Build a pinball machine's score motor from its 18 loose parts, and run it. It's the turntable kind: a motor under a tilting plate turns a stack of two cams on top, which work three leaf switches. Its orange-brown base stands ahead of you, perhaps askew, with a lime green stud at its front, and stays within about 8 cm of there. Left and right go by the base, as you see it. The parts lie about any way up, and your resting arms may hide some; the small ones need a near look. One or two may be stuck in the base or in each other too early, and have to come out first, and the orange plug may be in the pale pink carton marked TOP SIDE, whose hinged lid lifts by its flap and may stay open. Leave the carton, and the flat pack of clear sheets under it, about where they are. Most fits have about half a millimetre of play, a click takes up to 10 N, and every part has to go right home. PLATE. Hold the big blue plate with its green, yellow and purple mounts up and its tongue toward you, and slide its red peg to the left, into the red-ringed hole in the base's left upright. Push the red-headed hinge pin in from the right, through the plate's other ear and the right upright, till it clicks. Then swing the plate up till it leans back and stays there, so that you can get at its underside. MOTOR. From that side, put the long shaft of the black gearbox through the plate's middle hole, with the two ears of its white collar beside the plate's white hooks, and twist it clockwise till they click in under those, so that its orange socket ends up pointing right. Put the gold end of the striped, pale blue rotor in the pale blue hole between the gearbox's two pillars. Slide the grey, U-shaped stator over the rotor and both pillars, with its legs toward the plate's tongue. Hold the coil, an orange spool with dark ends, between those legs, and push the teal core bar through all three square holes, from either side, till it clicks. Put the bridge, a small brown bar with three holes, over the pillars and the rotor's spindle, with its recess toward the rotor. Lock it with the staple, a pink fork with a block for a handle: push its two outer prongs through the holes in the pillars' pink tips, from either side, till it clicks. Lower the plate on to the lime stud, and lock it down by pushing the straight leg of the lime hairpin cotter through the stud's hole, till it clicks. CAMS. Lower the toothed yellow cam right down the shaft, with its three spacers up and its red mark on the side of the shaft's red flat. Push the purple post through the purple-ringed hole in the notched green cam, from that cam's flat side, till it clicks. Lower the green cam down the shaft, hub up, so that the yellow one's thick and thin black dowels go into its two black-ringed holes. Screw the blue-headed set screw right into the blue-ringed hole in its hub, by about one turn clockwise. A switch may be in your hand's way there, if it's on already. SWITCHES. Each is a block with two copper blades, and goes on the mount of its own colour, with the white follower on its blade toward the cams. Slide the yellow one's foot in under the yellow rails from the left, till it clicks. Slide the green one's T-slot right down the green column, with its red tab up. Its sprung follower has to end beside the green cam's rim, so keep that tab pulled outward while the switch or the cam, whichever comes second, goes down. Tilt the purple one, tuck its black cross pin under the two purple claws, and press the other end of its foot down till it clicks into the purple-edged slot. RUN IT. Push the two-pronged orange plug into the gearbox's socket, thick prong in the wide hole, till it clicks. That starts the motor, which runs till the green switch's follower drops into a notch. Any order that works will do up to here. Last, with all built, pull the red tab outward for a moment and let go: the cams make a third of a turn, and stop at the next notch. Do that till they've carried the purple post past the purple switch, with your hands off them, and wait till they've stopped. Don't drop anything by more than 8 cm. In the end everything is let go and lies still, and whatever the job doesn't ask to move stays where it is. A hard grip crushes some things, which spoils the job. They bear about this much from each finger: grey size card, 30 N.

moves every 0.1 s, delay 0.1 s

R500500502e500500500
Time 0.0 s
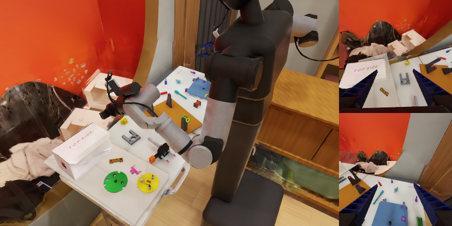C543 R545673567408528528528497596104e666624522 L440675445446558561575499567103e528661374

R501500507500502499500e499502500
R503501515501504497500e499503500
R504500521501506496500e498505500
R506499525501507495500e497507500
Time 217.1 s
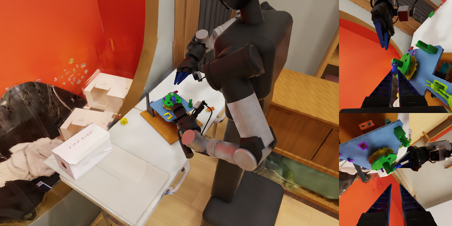C543 R511679492452545425557451434024e605625563 L508693478474502597537593508015e571657371

L499500500490500539490
L499500500490500539490
L499500500492500533490
L499500500493500528490e497502500
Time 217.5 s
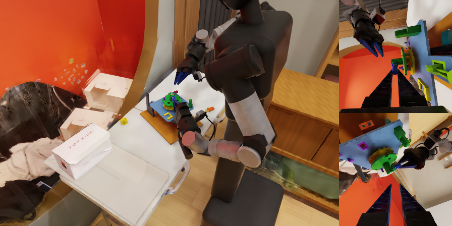C543 R511679492452545425557451434024e605625563 L508693478474501597480598493015e574658375

L499500500495500520490e493500494
L500500501496501513490
L500500501498500506490
hold
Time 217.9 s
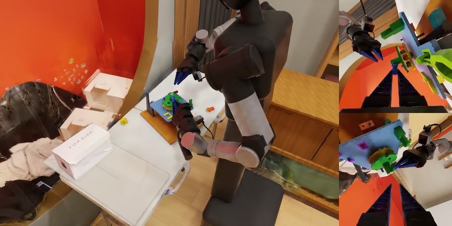C543 R511679492452545425557451434024e605625563 L507693478474501597455588487015e573659375

hold
hold
L499500500500500501514
L500500500500500500509
L500500500500500500506
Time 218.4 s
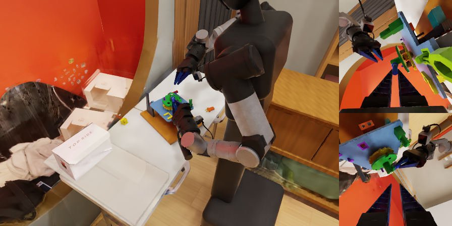C543 R511679492452545425557451434024e605625563 L507693478474501597454588486021e573659376

hold
hold
hold
L500500500504500487500
L500500500507500474500
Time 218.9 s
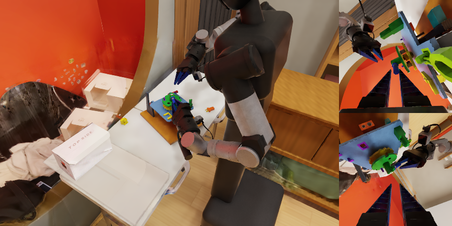C543 R511679492452545425557451434024e605625563 L507693478474501597458590488024e573659375

L501500500511500460500
L501498501514500450500
L502498501514500447500e476493475
L502498501514500447500e473493476
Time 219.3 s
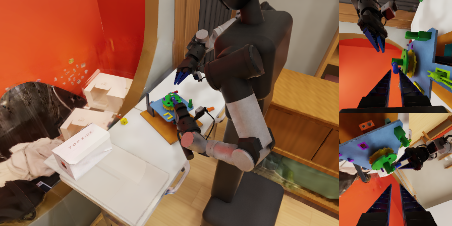C543 R511679492452545425557451434024e605625563 L507693477473501596520598504024e568657369

L503499502514501447500
L501499502515500447500
L501499501515500447500
L501500501514501446500
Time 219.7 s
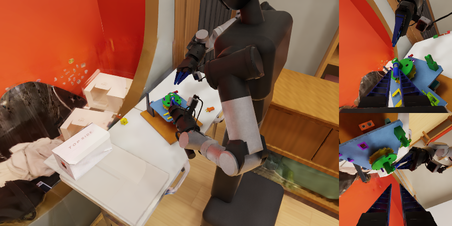C543 R511679492452545425557451434024e605625563 L508693478474501596584549522024e558655361

L501500501512501454500
L501499501510501462500e489498497
L501500501507500472500e497500499
L498500500505499482500
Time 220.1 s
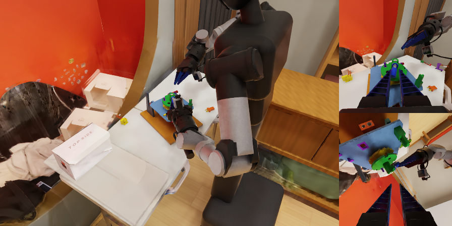C543 R511679492452545425557451434024e605625563 L508692478475502597596484525024e550653358

L500500500503500490500
hold
L501500500500500500476
L501500500500500500476
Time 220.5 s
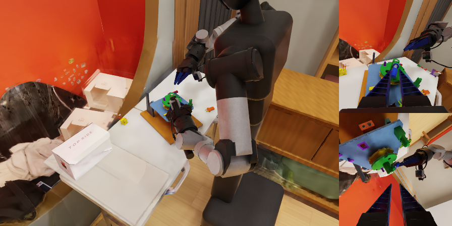C543 R511679492452545425557451434024e605625563 L508692478475501597593472524017e549653358

L500500500500500500490
L500503499
L500503499
L500502499
L500502499497500509500
L500502500494500519500
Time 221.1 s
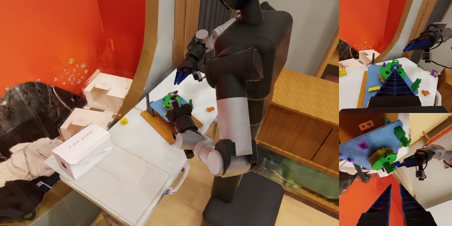C543 R511679492452545425557451434024e605625563 L508692478475501597594475524000e550653359

L500502500491500529500
L499502499489500537500e525505510
L499503499489500539500e527506512
L498503498489499539500
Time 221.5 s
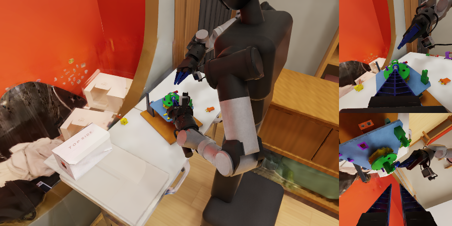C543 R511679492452545425557451434024e605625563 L509692479476501597594523523000e556655361

L499503498489499539500
L499503498489499539500
L498503498489500539500
L498503498489500539500
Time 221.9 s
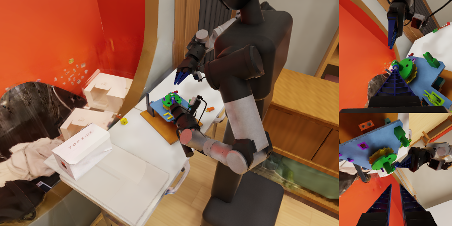C543 R511679492452545425557451434024e605625563 L508692479475501597564576516000e565656367

L498503499489500539500
L499501499490500539500
L498499499490500539500
L497500499490499539500e504503508
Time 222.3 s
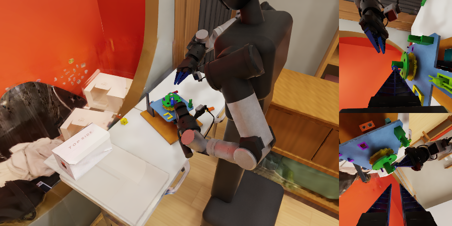C543 R511679492452545425557451434024e605625563 L508693479475502597509600501000e571658373

L497499499492500535500e499502503
L499499500493501529500
L498498501495500521500
L499497501497500514500
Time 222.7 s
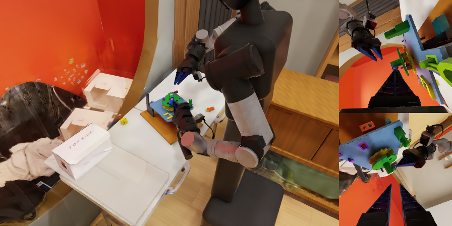C543 R511679492452545425557451434024e605625563 L507694478474502597462592488000e572659375

L499498500499500507500e494500494
L499498499e493499493
L501498501
L500497501
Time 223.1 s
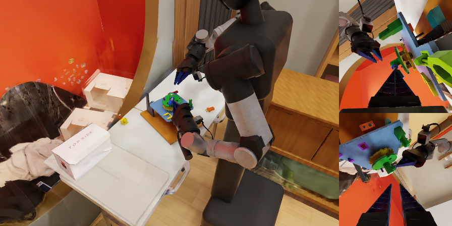C543 R511679492452545425557451434024e605625563 L507694478474501596455588486000e572659375

L500497501
L500497501
L500497501
hold
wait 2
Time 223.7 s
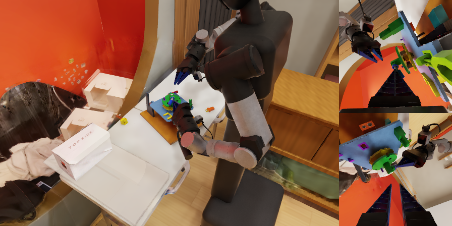C543 R511679492452545425557451434024e604625563 L507693478474501597454588487000e572659375

hold
R497501497500495495500
R493503493501490490500
R486503490503485486500
R485505488503482483500
R484505489503483484500
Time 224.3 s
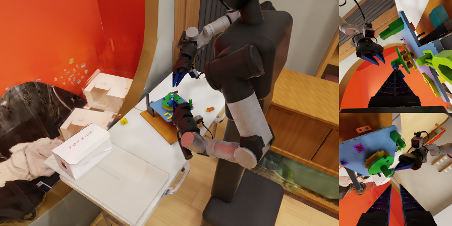C543 R509681489474553419558442443024e589623561 L507693479474501597454588487000e572659375

R485506491503485485500
R487508491503486486500
R487510490503488487500
R491515490502491490500
